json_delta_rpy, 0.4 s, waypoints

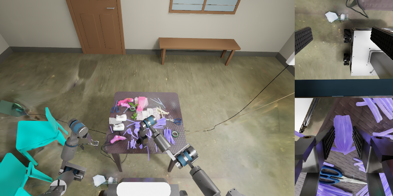R 496 13 66, 7 1 -100, 83 56 6, 30. L 412 396 181, 0 -2 -100, 1 -100 2, 93. Camera -52 4 1290, 66 -2 -75, 0 -100 2

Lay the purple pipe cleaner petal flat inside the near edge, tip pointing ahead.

{"right": {"position": {"x": 0.6, "y": 6.3, "z": -1.2}, "rotation": {"roll": -1.5, "pitch": -0.8, "yaw": 16.3}, "grip": 0.26}, "left": {"position": {"x": 0.3, "y": 0.0, "z": -0.2}}}
